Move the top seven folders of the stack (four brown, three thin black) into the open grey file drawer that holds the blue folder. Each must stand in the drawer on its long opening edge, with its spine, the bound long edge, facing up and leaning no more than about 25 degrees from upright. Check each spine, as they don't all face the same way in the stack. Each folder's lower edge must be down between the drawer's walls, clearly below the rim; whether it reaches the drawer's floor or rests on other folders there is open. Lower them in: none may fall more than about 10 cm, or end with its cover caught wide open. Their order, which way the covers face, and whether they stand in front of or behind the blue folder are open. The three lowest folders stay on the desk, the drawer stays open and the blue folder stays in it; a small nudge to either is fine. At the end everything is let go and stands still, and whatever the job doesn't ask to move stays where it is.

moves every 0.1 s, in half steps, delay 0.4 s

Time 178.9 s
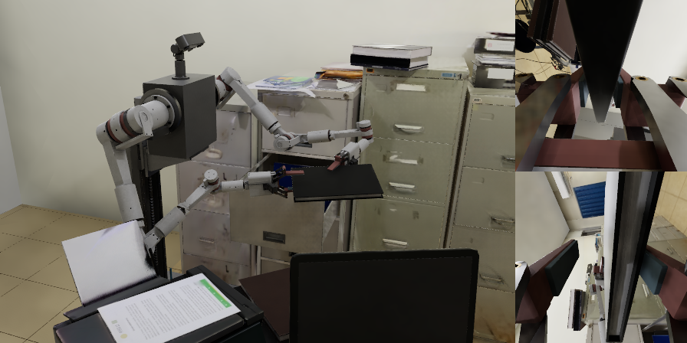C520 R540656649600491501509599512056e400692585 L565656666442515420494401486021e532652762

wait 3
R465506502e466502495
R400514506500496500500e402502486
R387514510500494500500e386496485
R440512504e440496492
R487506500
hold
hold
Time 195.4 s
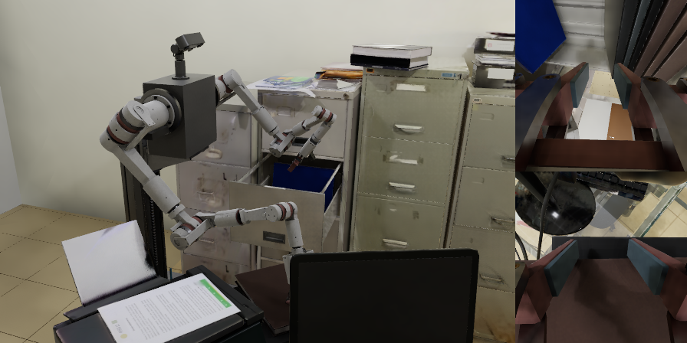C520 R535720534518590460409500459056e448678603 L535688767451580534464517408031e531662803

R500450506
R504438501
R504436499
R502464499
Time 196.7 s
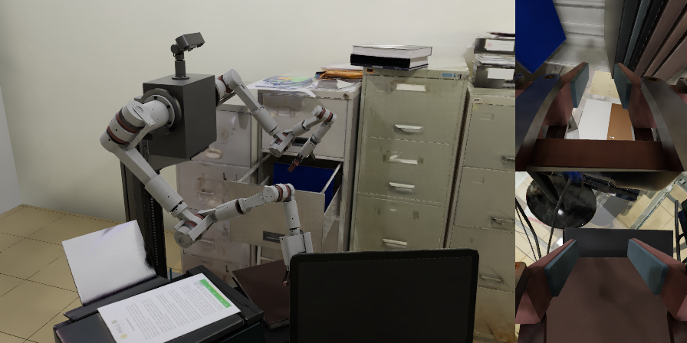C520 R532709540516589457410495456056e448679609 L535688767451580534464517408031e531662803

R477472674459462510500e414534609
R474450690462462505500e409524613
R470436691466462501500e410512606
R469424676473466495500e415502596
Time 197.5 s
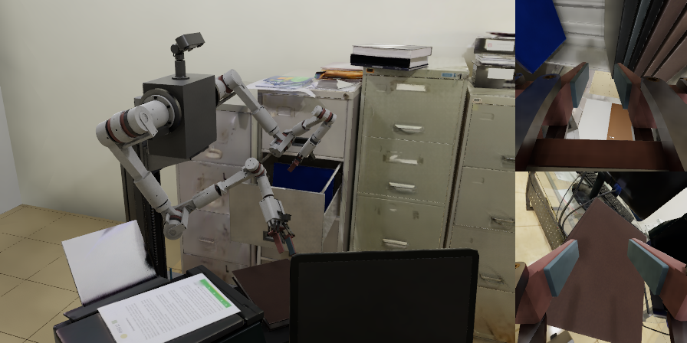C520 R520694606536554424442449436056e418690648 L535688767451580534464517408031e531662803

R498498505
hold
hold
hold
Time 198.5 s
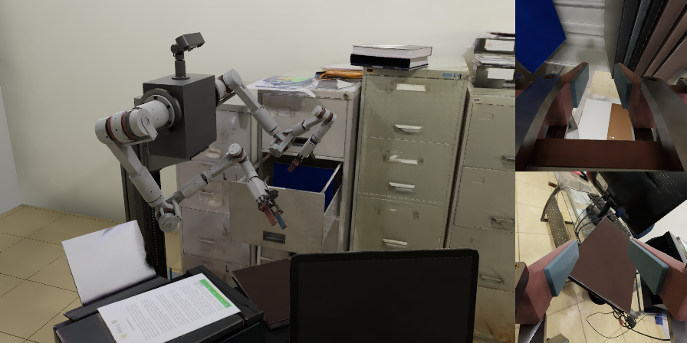C520 R517690618541547422449441438056e409690654 L535688767451580534464517408031e531662803

R439594479431480546500e452518447
R447572483445482536500e457514458
R468540488467490520500e476506475
R487516494487496507500e492502490
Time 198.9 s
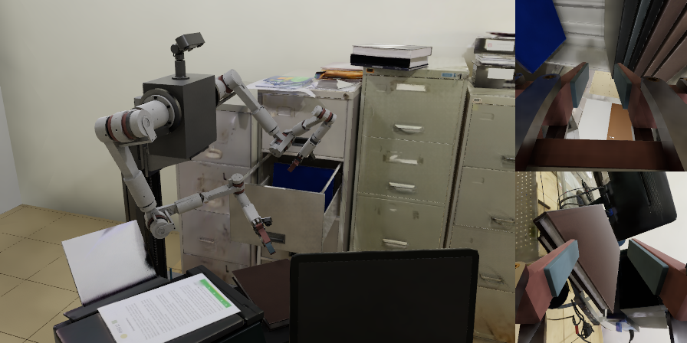C520 R504715614540514409486403479056e399694644 L535688767451580534464517408031e531662803

R497504497
hold
hold
hold
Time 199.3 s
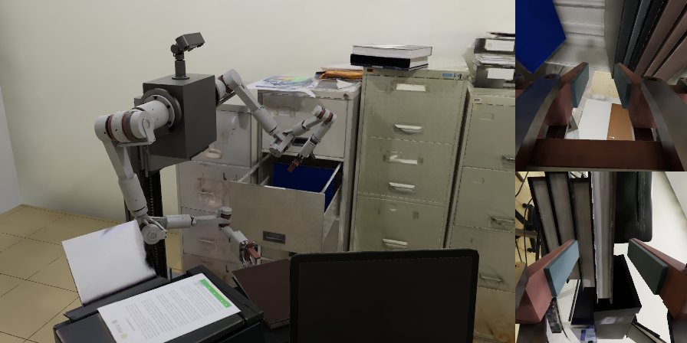C520 R497723611544500410501400500056e394696638 L535688767451580534464517408031e531662803

hold
R515502476e509502488
R540502428e520506461
R543498419e524506453
R522494454e514504474
R504496488
hold
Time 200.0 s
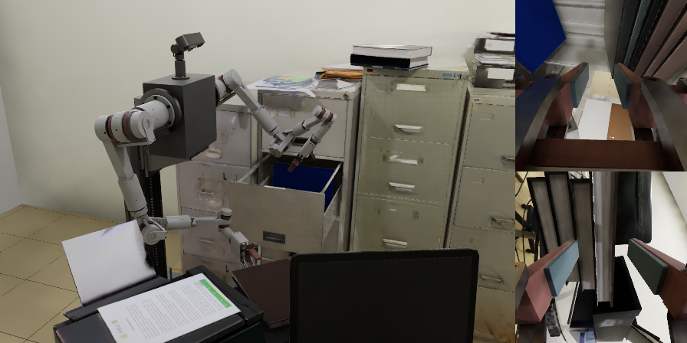C520 R502723603545500410500400500056e395697635 L535688767451580534464517408031e531662803

hold
hold
R500502500500500500460 L500500500500500500529
R500502500500500500460 L500500500500500500529
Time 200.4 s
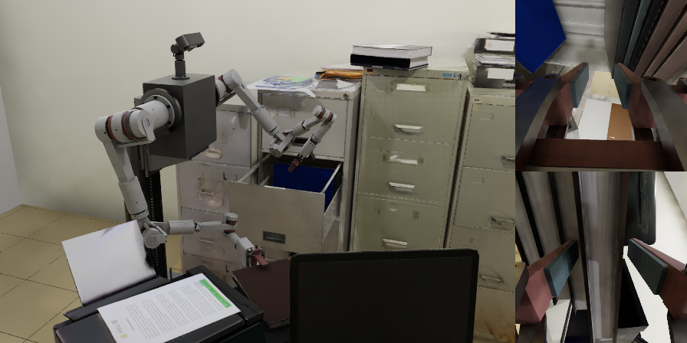C520 R504722599544499410500400500056e397697631 L535688767451580534464517408031e531662803

R500500500500500500460 L500500500500500500519
R500498500500500500474
R500500500500500500474
R500500500500500500474
hold
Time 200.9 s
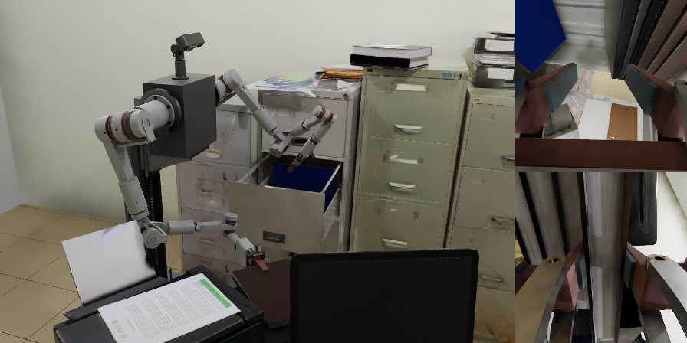C520 R504723599544500410500400500028e396697631 L535688767451580534464517408059e531662803

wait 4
R503472501497500499490e497500499
R503418501495500498490e489502493
R498408501493500498490e487502492
R499448498496500495490e494500496
R499490498
hold
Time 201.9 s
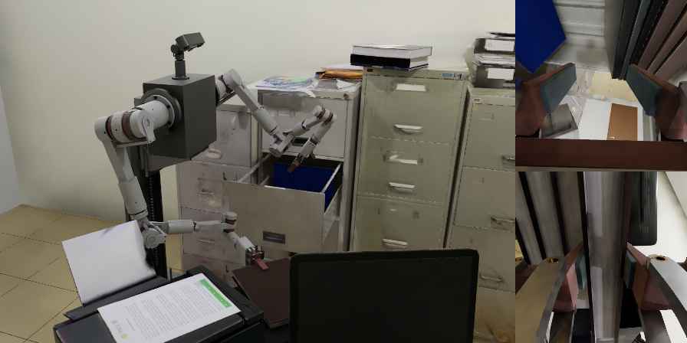C520 R505714600545500411501400501028e395697630 L535688767451580534464517408059e531662803

R500496500
R500496500
R502496499
hold
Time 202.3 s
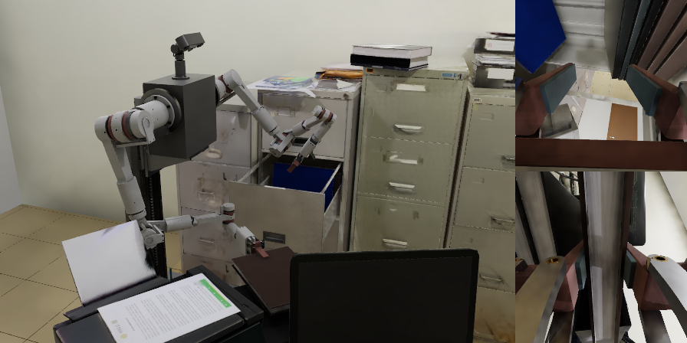C520 R504711600545499411500400501028e394698630 L535688767451580534464517408059e531662803

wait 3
R508500497501498502490e502500495
R528500496505492502490e505502483
R556496495511482502490e509502465
R580488499514472504490e511504447
R597474510516464503490e516502433
R604454529513456502490e517498424
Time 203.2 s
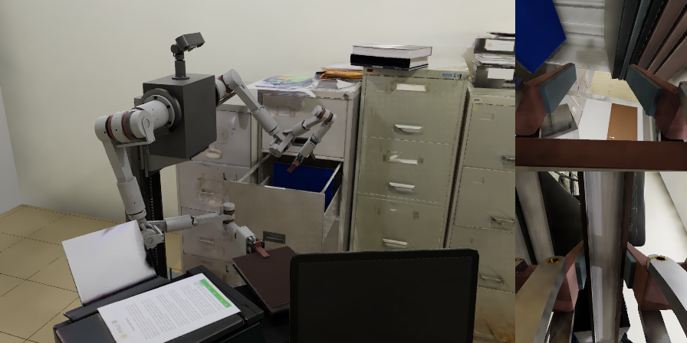C520 R508711600548502412501400499028e395698626 L535688767451580534464517408059e531662803

R609426555511446496490e517496416
R592404573509442490490e515492412
R576382600506438487490e515486412
R546368613502436482490e514484414
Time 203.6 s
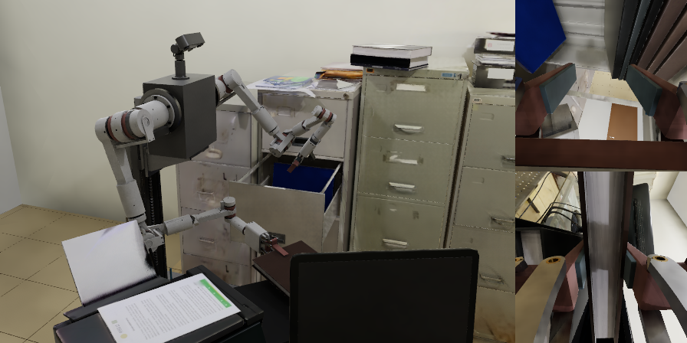C520 R527707603568512428506401489028e398698615 L535688767451580534464517408059e531662803

R519362619500440481490e510482420
R491374607498450482490e510482433
R477386597498456482490e507482442
R472416571497468486490e502486459
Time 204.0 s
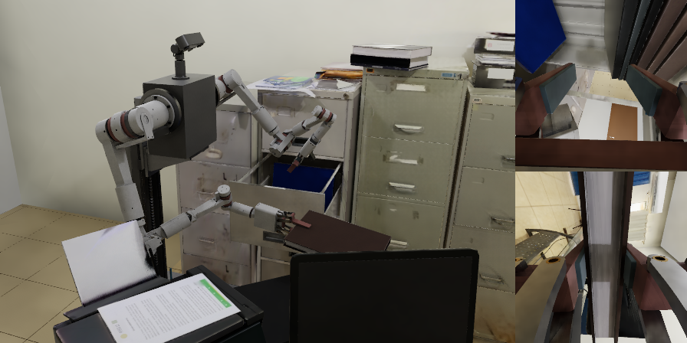C520 R544680628596506473503401487028e401695596 L535688767451580534464517408059e531662803

R480452539499482492490e502492476
R492480513501492496490e500496489
R501496502
hold
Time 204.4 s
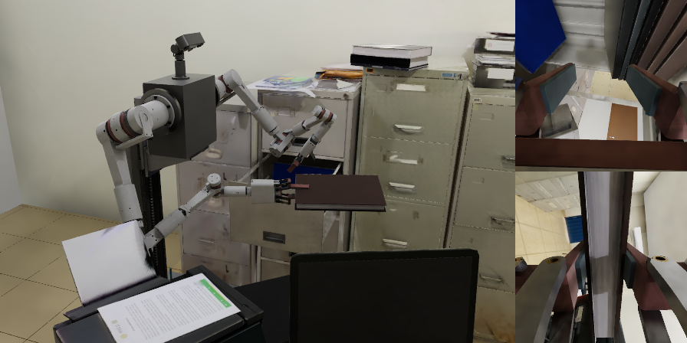C520 R540660646600495502495401488028e402692585 L535688767451580534464517408059e531662803

hold
hold
hold
L499502490494500502500e499500498
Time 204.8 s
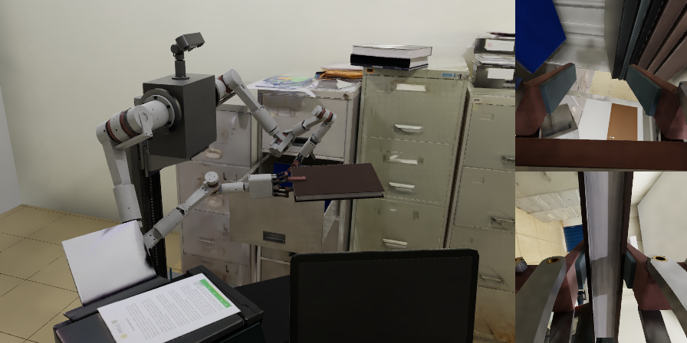C520 R540659647600494504494401488028e402691583 L535688767451580534464517408059e531662803

L502502463484500508500e500500487
L507500430467498516500e501500474
L512496396452494519500e500500464
L519486368440492521500e501500455
L527470350430492523500e501498449
L538452338422490519500e499496443
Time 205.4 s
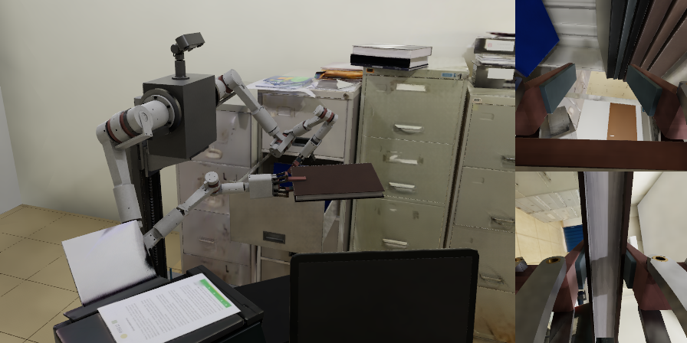C520 R540659647600494504494401487028e402691583 L536688756444581519465497407059e531662799

L548436336417486517500e498496441
L557422344416484515500e496494440
L564412352419482512500e495492438
L568410374427480509500e494492443
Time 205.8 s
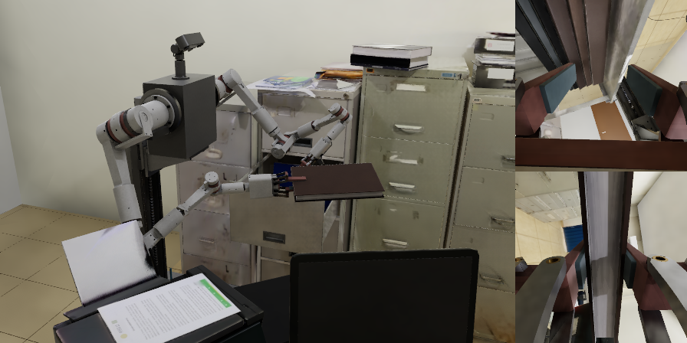C520 R540659647600494504494401487028e402691583 L541682727433571478473450418059e531661790

L565416396435478508500e494492447
L555430423449480505500e493494458
L544448444463486505500e497492469
L527468467480492503500e500492481
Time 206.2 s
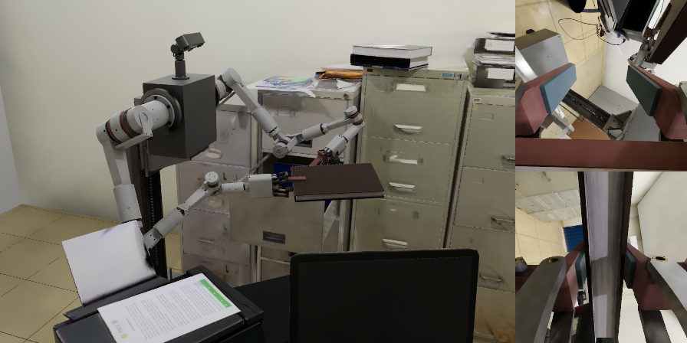C520 R540659647600494504494401487028e402691583 L556662693436533431489407465059e530660777

L509488488494496500500e499498492
hold
hold
hold
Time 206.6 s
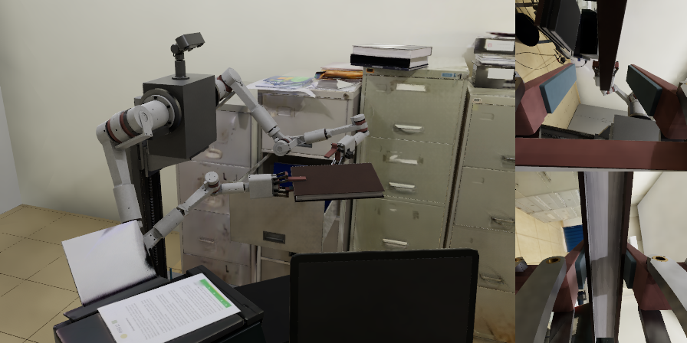C520 R540659647600494504494401487028e402691583 L565653682442514420494401487059e530659771

hold
L503502478e505490490
L507508430498500501500e511470464
L504514397e515456446
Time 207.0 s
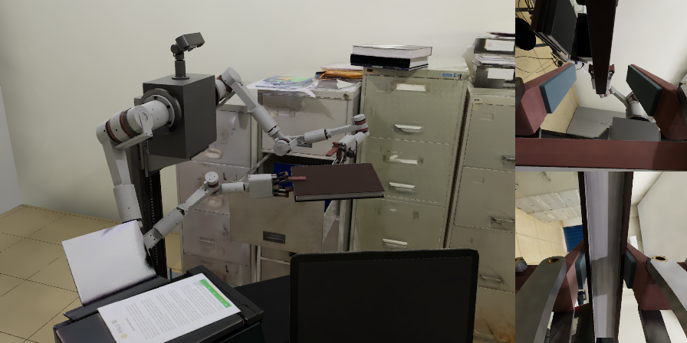C520 R540659647600494504494401487028e402691583 L565652682442514419494401488059e530658769

L497512414500502500500e512460455
L495504462e507478478
L498498494
hold
hold
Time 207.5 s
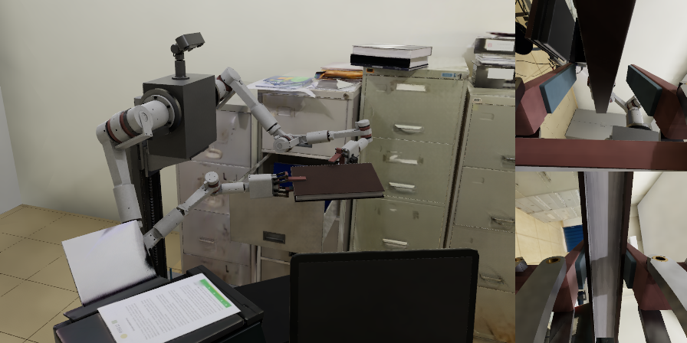C520 R540659647600494504494401487028e402691583 L565654665442512419494401489059e531654763

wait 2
L500500500500500500460
L500500500500500500460
L500500500500500500460
L500500500500500500471
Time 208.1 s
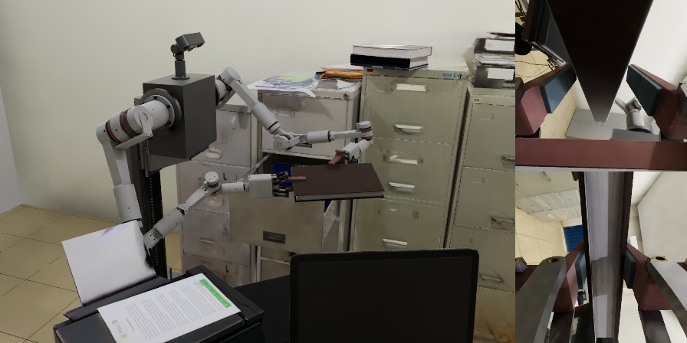C520 R540659647600494504494401487028e402691583 L565654664442513420494401489059e531652761

L500500500499500498473
L500500500500500500473
L500500500500500500473
hold
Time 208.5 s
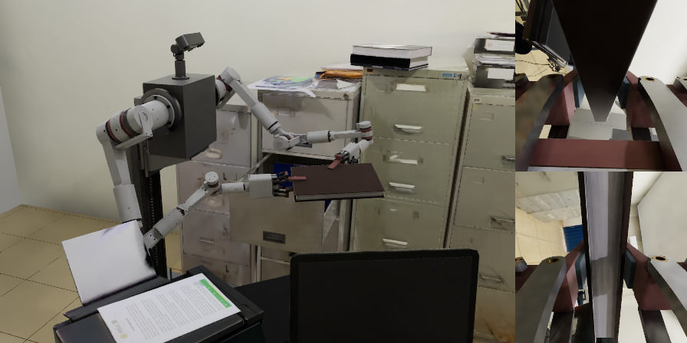C520 R540658647600494504494401488028e402691583 L565655665442513420494401488028e531652761

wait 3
R500500500500500500529
R500500500500500500529
R500498500498500501525
R500502500498500501507
hold
hold
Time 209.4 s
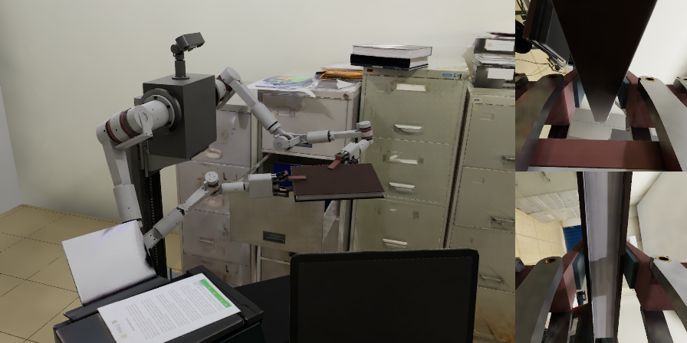C520 R540657648600493505493401487053e402691583 L564656665442514420496401486028e531652761

hold
hold
hold
hold
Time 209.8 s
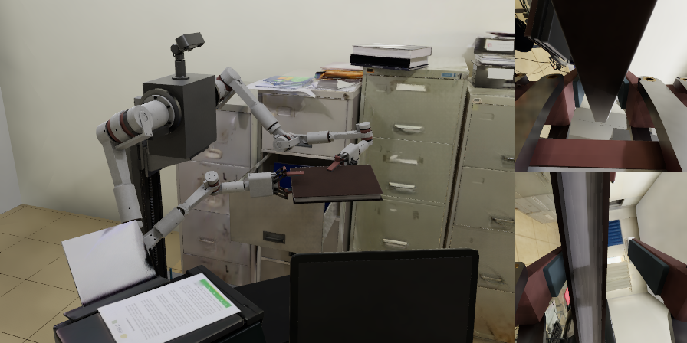C520 R540657648600493505493401488057e399691583 L564656665441514420495401486028e531653762

hold
R465508502e463502496
R400516506502496499500e398500487
R386516509502492499500e383494482
R440510504e437494489
R487506500
Re504498494
Re508498493
hold
